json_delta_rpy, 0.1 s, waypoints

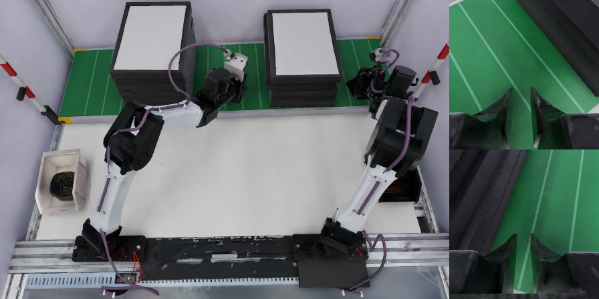R 512 -440 90, 90 28 -33, 26 -96 -11, 17. L 513 -75 84, 79 -51 -35, -54 -84 1, 19. Camera -177 -51 953, 46 3 -89, 0 -100 -4

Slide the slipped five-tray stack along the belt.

{"right": {"position": {"x": 67.1, "y": 7.7, "z": -26.4}, "rotation": {"roll": 0.0, "pitch": 2.8, "yaw": 5.5}, "grip": 0.22}, "left": {"position": {"x": 78.7, "y": 4.5, "z": -10.4}, "rotation": {"roll": 0.1, "pitch": 0.1, "yaw": 0.5}, "grip": 0.24}}
